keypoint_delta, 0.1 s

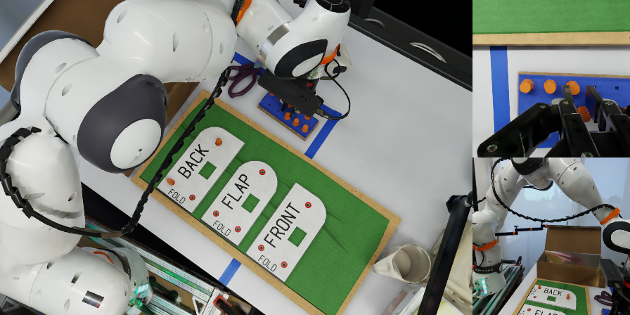R 81 981 404, -16 97 -20, -80 -1 60, 21. Camera 1051, -5 96 28, 100 5 0

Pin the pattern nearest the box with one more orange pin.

R502517500497499502504499498
